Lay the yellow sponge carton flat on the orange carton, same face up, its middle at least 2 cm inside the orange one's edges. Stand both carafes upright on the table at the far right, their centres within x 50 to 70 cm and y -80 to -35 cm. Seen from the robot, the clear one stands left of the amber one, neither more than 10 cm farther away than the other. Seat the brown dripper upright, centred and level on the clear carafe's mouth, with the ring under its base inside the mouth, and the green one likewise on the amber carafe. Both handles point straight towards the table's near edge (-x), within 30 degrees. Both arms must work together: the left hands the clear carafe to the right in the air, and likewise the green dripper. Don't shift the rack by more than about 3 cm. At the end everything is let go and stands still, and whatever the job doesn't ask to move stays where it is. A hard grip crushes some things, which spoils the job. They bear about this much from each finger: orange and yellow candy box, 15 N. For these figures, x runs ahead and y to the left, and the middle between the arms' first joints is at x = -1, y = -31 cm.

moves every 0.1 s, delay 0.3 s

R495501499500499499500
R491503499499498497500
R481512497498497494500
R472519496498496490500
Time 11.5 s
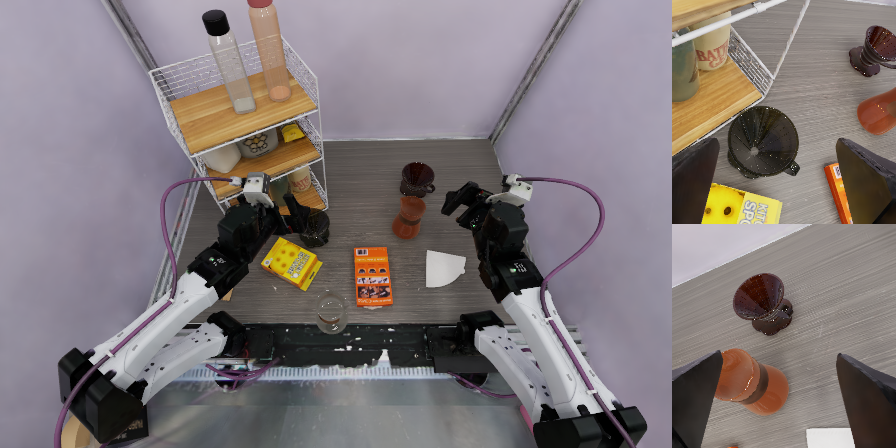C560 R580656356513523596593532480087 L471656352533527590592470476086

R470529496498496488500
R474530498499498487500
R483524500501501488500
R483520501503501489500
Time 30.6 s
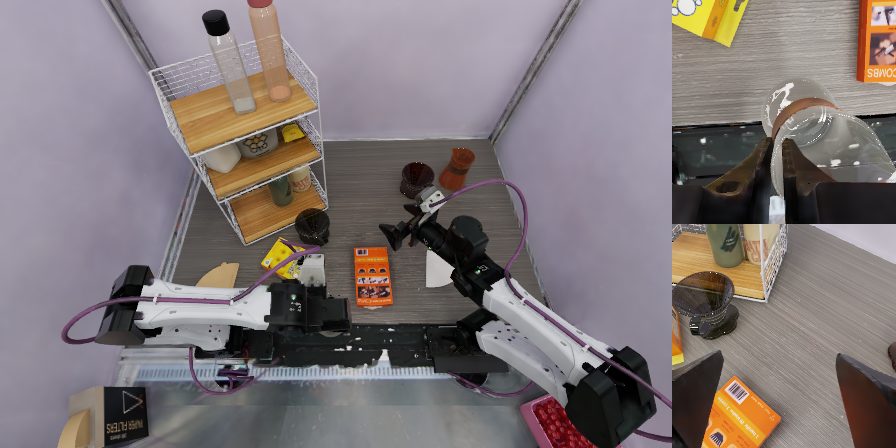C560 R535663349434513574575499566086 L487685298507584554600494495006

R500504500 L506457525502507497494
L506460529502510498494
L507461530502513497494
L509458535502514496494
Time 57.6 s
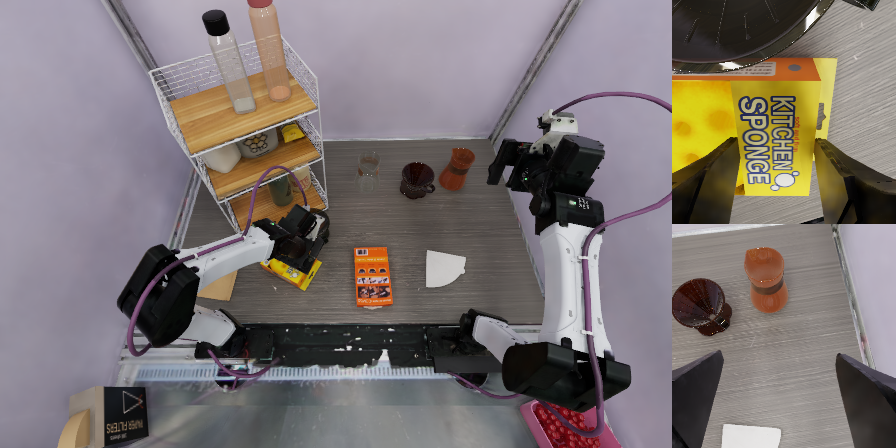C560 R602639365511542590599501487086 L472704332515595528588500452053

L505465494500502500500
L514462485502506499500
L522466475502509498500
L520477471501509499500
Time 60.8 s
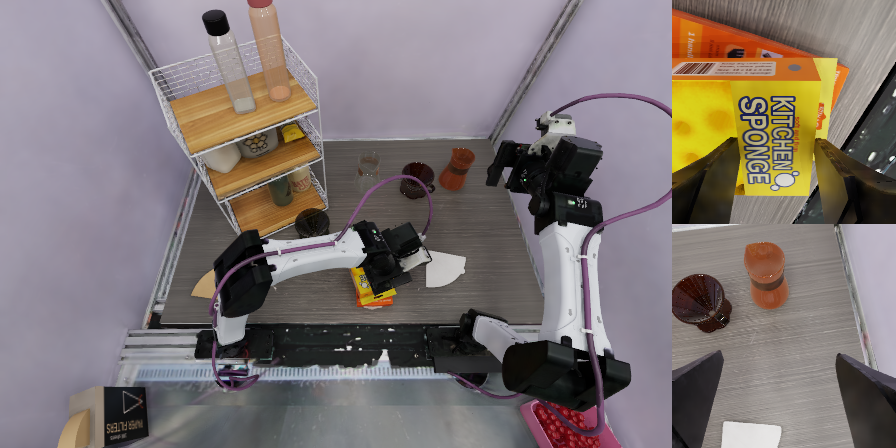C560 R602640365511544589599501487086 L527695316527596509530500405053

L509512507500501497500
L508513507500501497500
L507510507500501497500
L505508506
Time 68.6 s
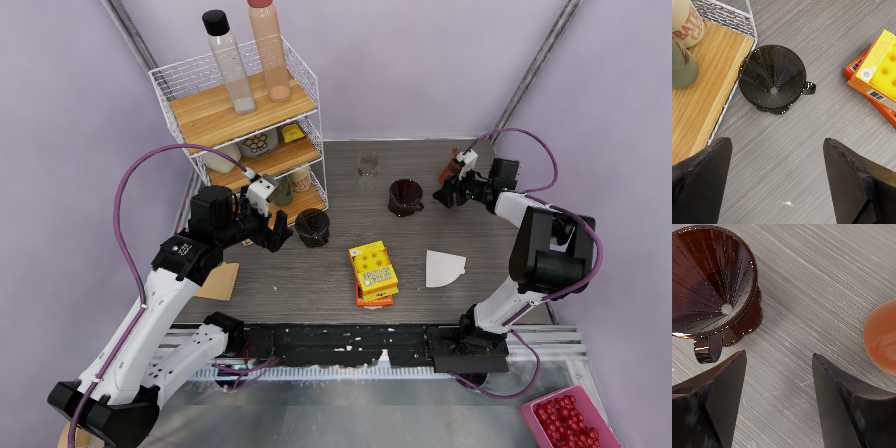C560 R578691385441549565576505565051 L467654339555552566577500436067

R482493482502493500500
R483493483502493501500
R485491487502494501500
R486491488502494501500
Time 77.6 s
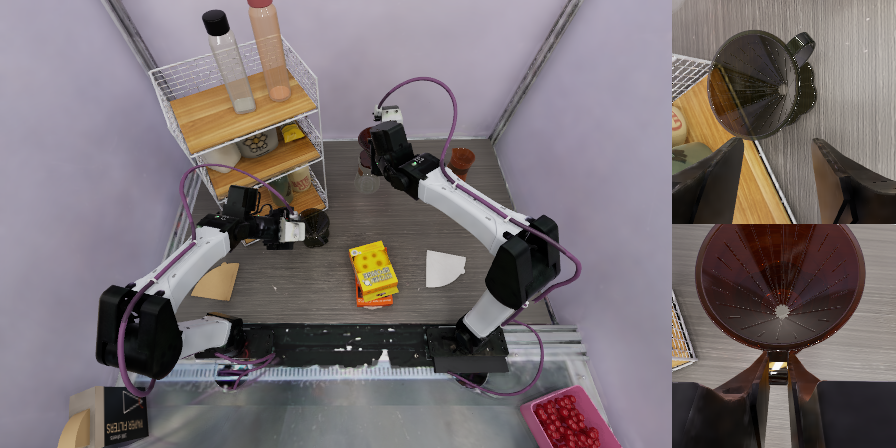C560 R528657390492552585600499510013 L471684348571564527497542409049

R499479513506505502490 L505507491498506499500
R500480513505505501490 L505507491497506499500
R499482513505505501490 L505507491497506499500
R499483513505505501490 L505507491497506499500
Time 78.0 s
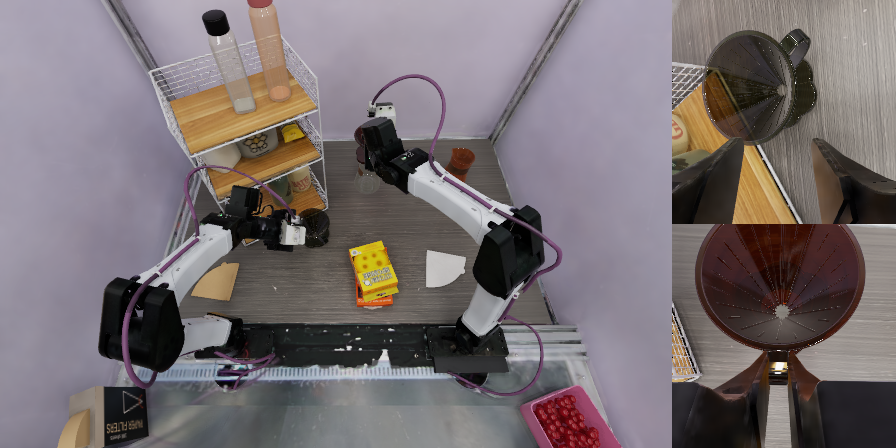C560 R526658395495551586600500506013 L471686348571565525491544411049

R500483510505505501490 L505505491497505499500
R502482507505504501490 L505503491496504498500
R503480506505504501490 L505502490496503498500
R504479505505503501490 L505502490496503498500
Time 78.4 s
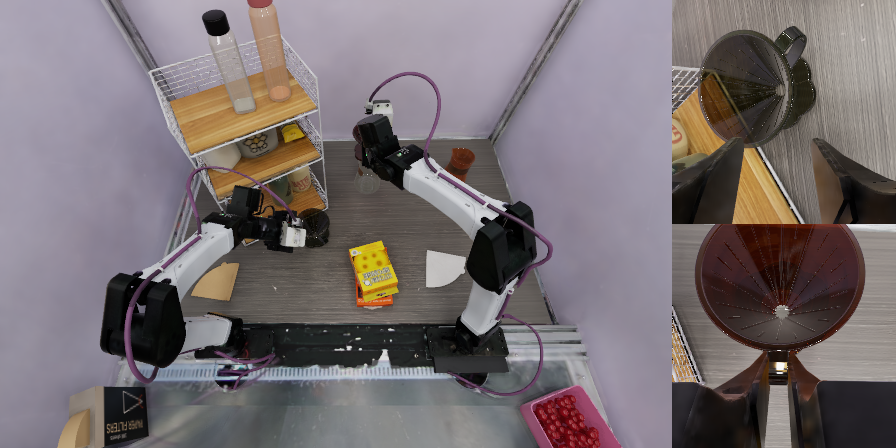C560 R524659397496551586600499505013 L471687348571566523487545411049

R504479505505503501490 L505502490496503498500
R503479505505503501490 L505502491496503498500
R503481505505503501490 L504502493497502498500
R503487503504502501490 L503501495
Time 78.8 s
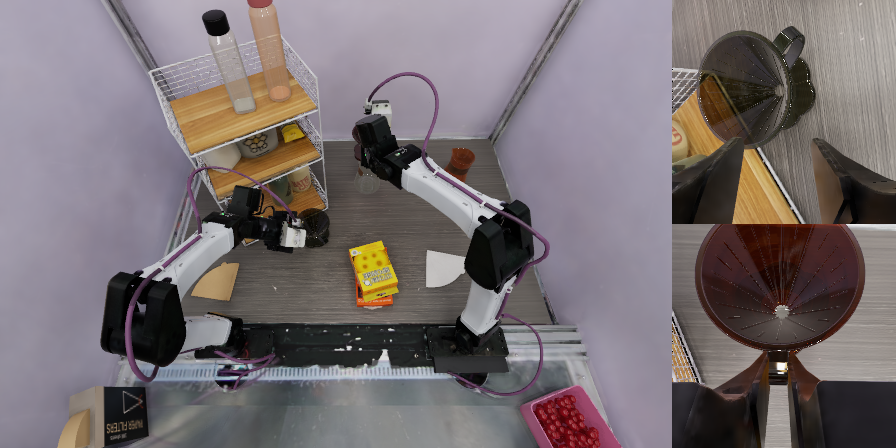C560 R524659397497551586600499504013 L471687348572566522487544411049

R502494501 L502501498
R501497500
R500498500
R500498500
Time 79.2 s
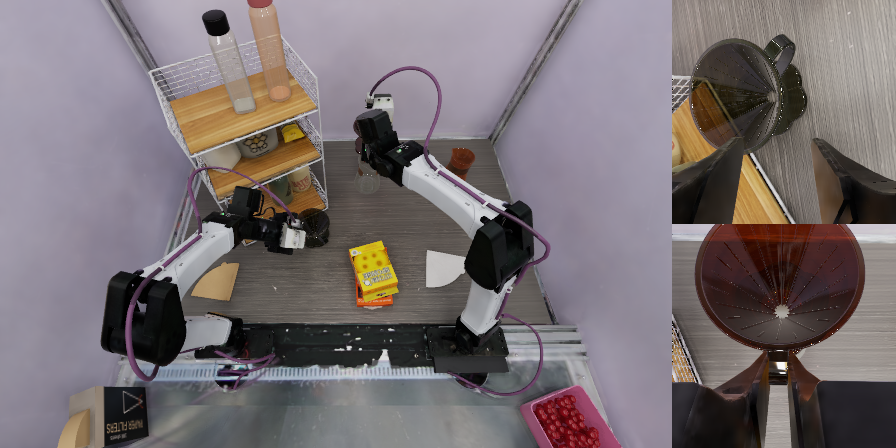C560 R525655399499548588600500502013 L472687346573565520486542410049

R500498500
hold
hold
hold
R501500498
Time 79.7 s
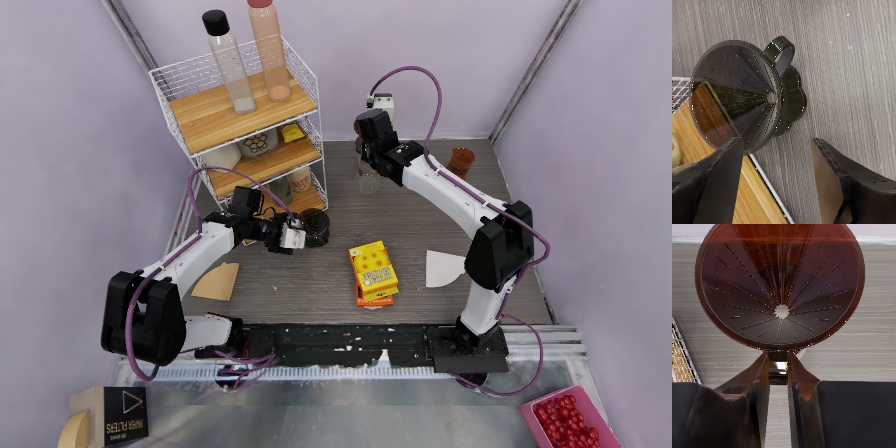C560 R525654399499547588600500501013 L472687346573565519486542410049

R501500498
R501499498
R501498499
hold
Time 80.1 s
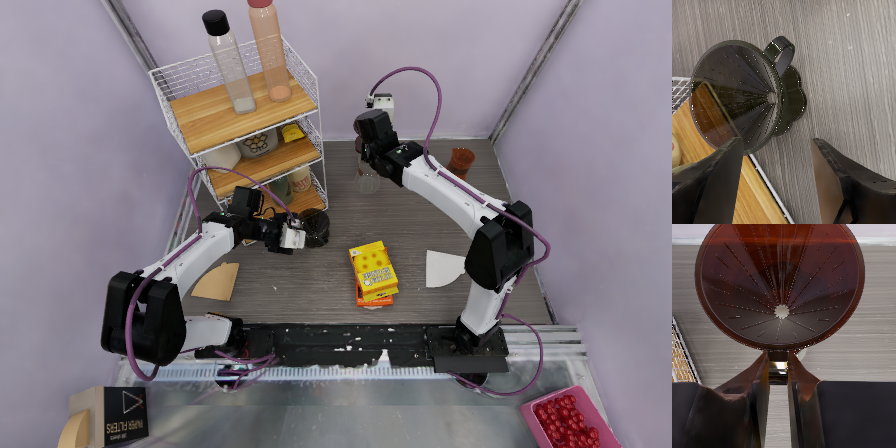C560 R525654399499547588600500501013 L472687346573565519486542410049

hold
hold
hold
hold
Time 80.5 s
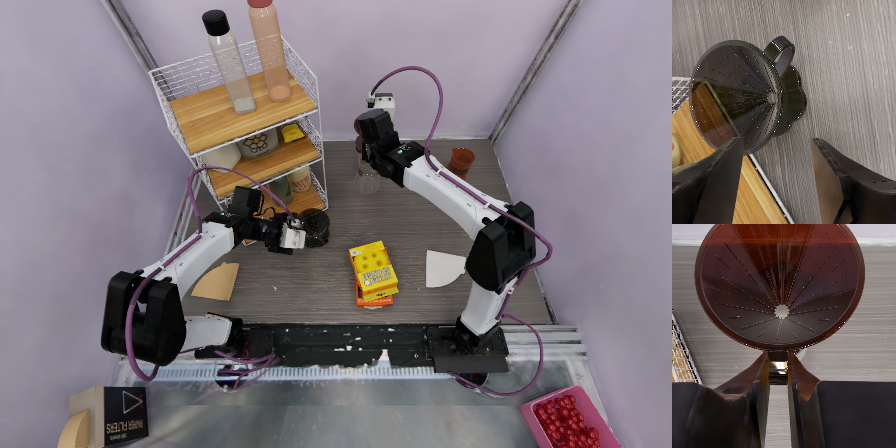C560 R525654399499546589600501501013 L472687346573565519486542410049

R500504500
R500507500
R501514501
R501520502
R501522503
R501521504
R500515505
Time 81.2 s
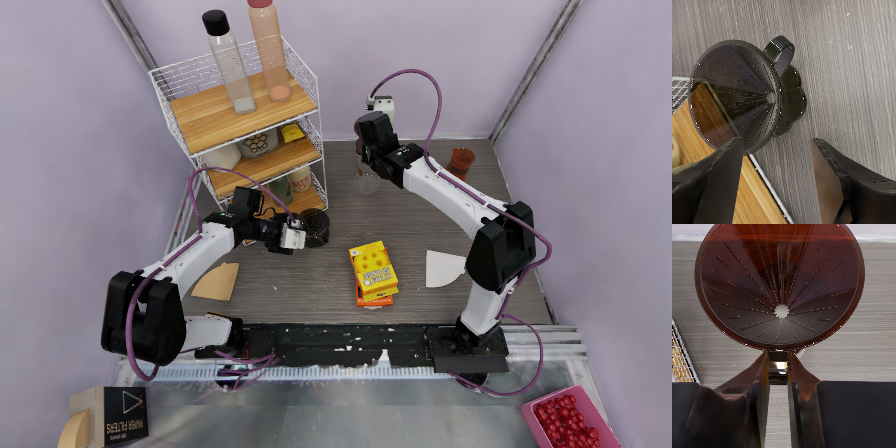C560 R525658398499548588600500501013 L472688346573565519486542410049

R499509506
R499503506
R500500505
R500504504
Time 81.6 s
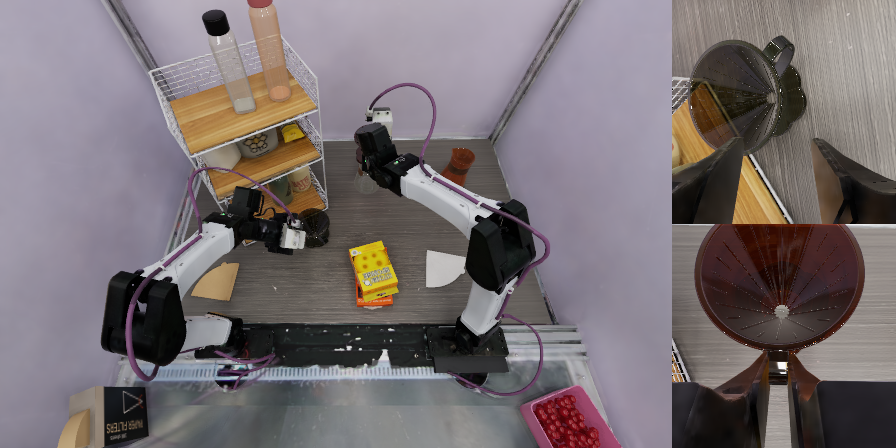C560 R525664398499548588600499502013 L472688346573565519486542410049

R501507503
R502511503
R502513503
R501511503
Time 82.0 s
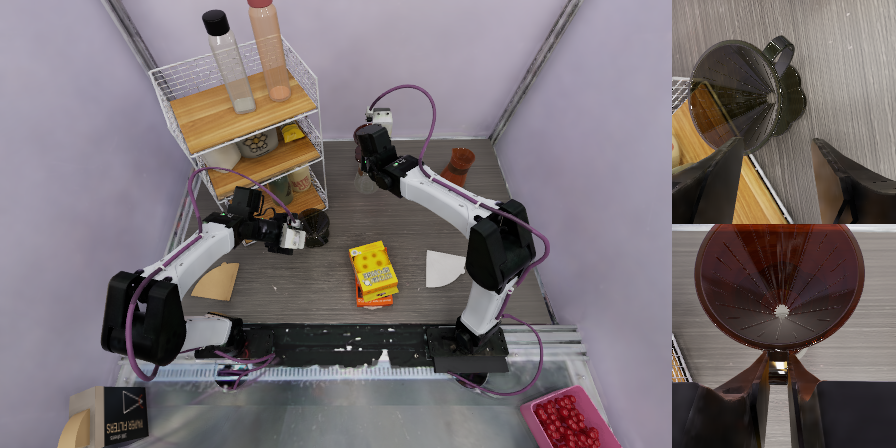C560 R525664398498547588600501502013 L472688346573565519486542410049

R501510504
R501510504
R501511504
R501512503
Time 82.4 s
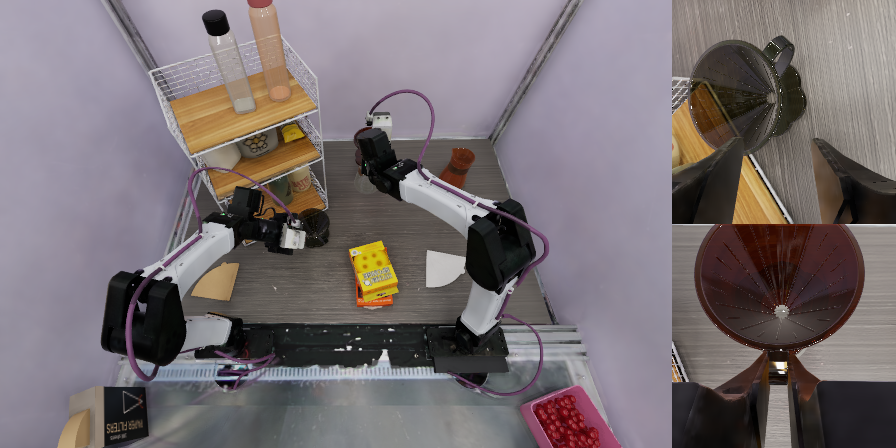C560 R525667398498547588600501502013 L472688346573565519486542410049

R501512504
R501511504
R501511504
R501510504
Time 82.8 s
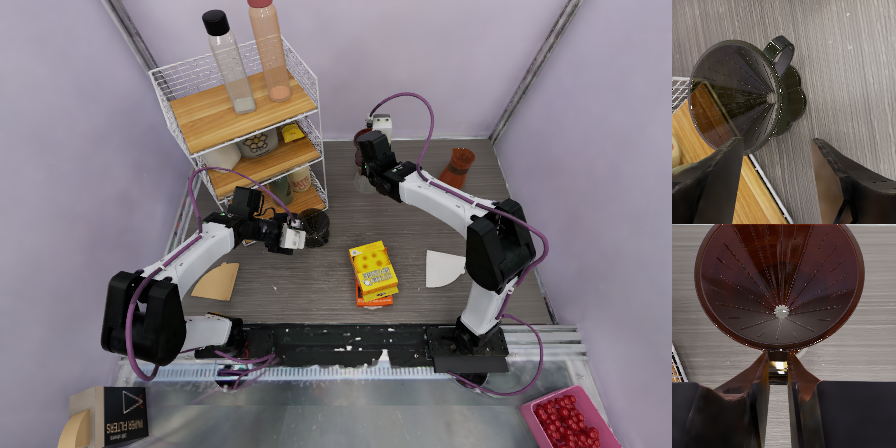C560 R525668398498546589600501502013 L472688346573565519486542410049

R501509504
R501509504
R502510503
R502510503
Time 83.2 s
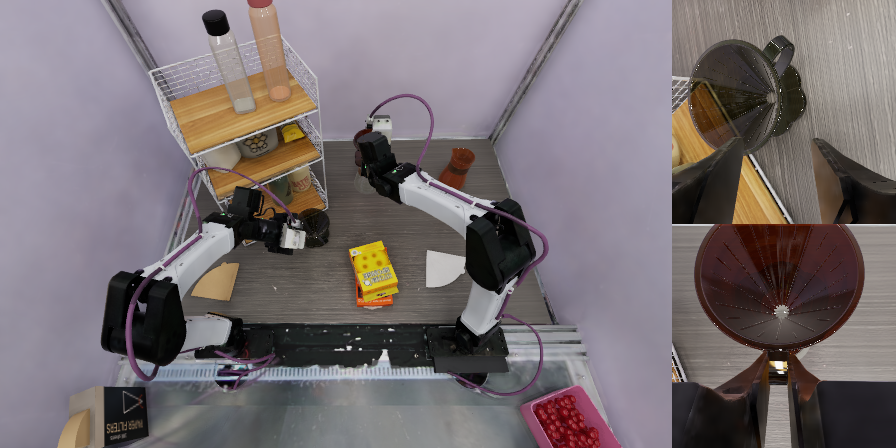C560 R525668398498546589600501502013 L472688346573565520486542410049

R501510502
R500508501
R499506500
R499503500
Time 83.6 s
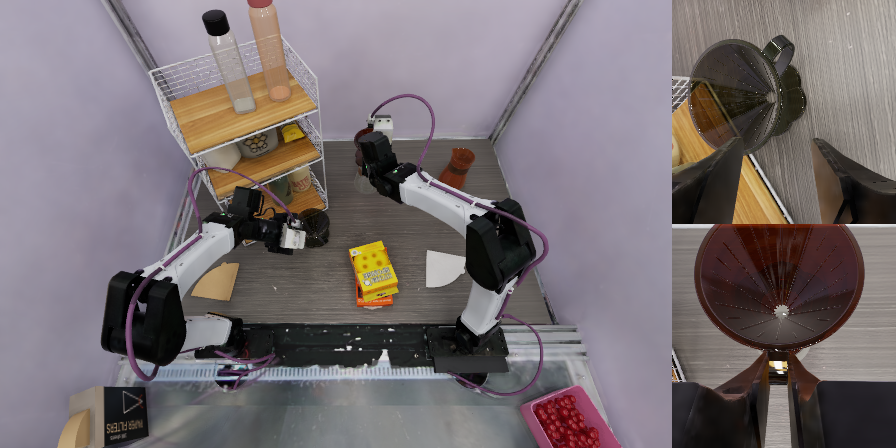C560 R526669399498546589600502501013 L472688346573565520486542410049

R500502499
R500502499
R500502499
R500502499
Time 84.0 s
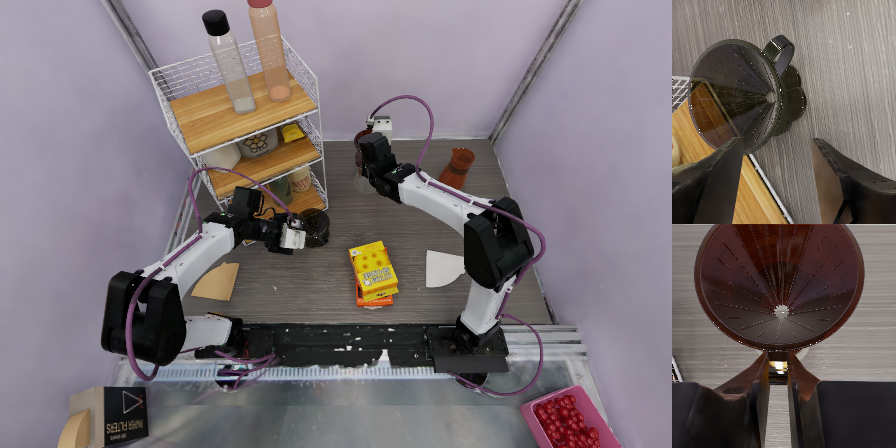C560 R525670399498546589600501502013 L472688346573565520486542410049

R500502499
R500502499
R500502499
R500502499
R500502499
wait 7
R500501499499500499538 L503503501
R500502499499500499538 L506506503
R500502500499500499534 L514514506
R501500500 L522520509
R501498500 L524521510
R500497500 L524518513
R500491499 L517509514504497499500
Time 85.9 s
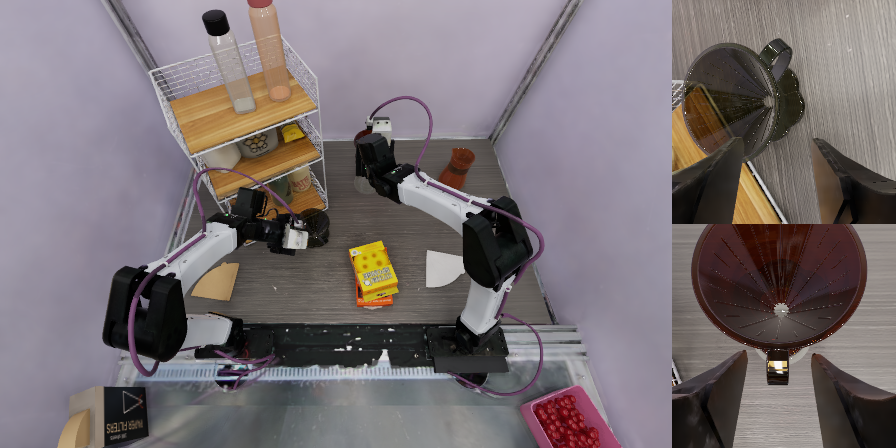C560 R525671399498547588600500502050 L475692346573566518485540410049

R500485498 L512502513504497499500
R500471494 L506498510504497499500
R500455492 L503496508503498499500
R502443485502501504500 L502498505
